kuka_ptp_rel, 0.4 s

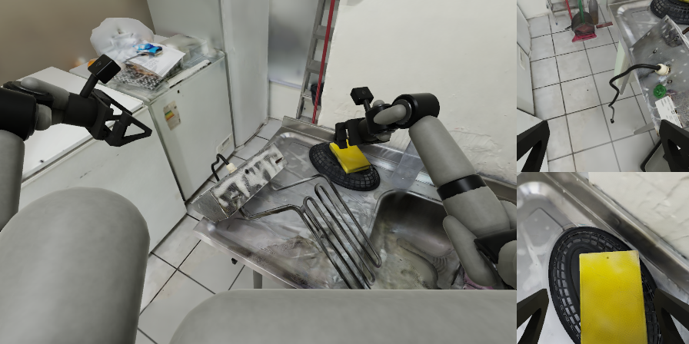R joints -17 23 -7 -105 36 70 8, 627 -196 118, 62 14 -77, 21 -98 0, 86. L joints 4 46 37 -129 9 55 -81, 520 329 244, 54 -55 -64, -71 -70 1, 89. Torso joints 706. Base. Camera 62 61 573, 69 0 -73, 0 -100 0

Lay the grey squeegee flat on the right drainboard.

R: PTP_REL {A1 18.79, A2 3.92, A3 12.06, A4 -28.85, A5 5.09, A6 11.32, A7 3.46}
R: GRIP(84.2)
L: GRIP(90.0)
